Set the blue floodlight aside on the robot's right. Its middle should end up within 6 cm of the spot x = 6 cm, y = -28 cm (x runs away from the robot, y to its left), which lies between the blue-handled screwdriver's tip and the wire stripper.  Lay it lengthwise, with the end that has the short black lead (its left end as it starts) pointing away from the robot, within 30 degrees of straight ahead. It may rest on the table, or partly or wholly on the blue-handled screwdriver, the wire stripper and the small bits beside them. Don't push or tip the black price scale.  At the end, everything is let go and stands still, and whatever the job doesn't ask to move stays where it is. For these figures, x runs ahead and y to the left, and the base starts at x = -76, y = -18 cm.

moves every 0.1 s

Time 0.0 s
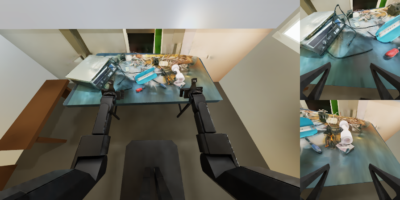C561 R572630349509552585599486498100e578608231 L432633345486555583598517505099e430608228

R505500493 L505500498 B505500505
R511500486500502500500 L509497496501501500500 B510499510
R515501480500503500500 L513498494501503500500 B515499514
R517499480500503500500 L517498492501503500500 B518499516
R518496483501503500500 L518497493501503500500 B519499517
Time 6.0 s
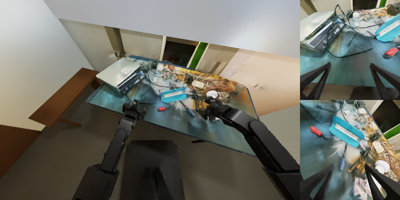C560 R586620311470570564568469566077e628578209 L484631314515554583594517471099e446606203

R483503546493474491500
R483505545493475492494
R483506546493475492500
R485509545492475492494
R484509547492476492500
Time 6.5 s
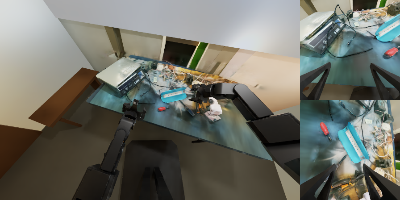C560 R574621332455582535522471593068e629573250 L484631314515554583594517471099e446606203

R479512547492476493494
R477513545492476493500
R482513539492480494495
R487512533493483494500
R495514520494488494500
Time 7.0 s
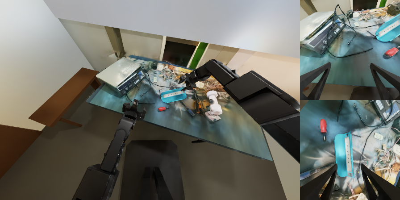C560 R562625351452587508480480596060e614560285 L484631314515554583594517471099e446606203

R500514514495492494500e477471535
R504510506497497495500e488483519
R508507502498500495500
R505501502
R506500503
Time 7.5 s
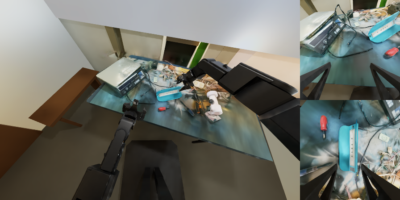C560 R561629353455589501474485595060e609554293 L484631314515554583594517471099e446606203

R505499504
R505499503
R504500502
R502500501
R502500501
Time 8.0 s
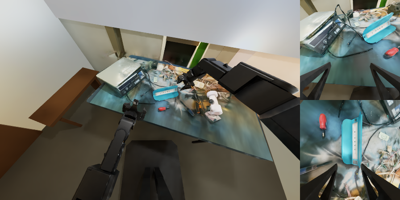C560 R562629353456590502474485595060e609554293 L484631314515554583594517471099e446606203

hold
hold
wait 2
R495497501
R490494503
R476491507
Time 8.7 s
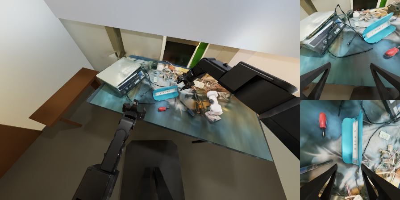C560 R562629353458591502474486596060e609554294 L484631314515554583594517471099e446606203

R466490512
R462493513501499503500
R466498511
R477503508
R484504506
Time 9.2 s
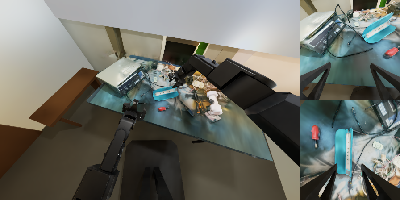C560 R547627358456590502473485595060e599555299 L484631314515554583594517471099e446606203

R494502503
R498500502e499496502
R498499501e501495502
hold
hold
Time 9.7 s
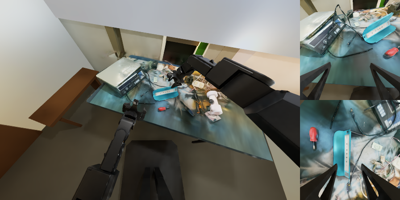C560 R545628359456590502473484595060e596554301 L484631314515554583594517471099e446606203

hold
hold
R495513500500501500489
R490524501500501501489
R489526497499500500495
R488526493498499499495
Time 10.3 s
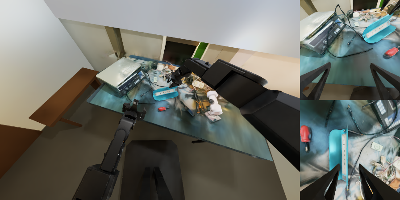C560 R543633361455589505475482595047e592555302 L484631314515554583594517471099e446606203

R491522494498499499495
R493520495
R493517496
R494515495
R495514495
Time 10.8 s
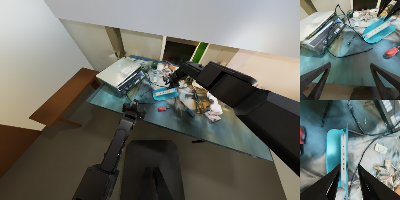C560 R540639361456590504474483595043e587556303 L484631314515554583594517471099e446606203

R495513494
R494513494
R494513494
R495512495
R496509494
